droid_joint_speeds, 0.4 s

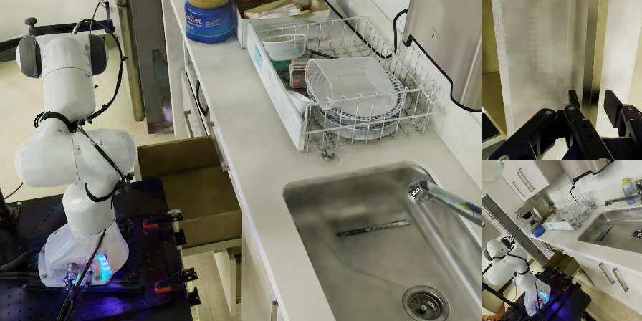R joints 88 64 8 -107 -83 121 79, 474 -95 -273, -1 -77 -64, 1 64 -77, 34. Camera -1024 -94 1139, 71 -19 -67, -26 -97 0

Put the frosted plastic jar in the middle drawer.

[-0.11, -0.62, 0.19, -0.48, 0.18, 0.03, -0.41, 0.62]
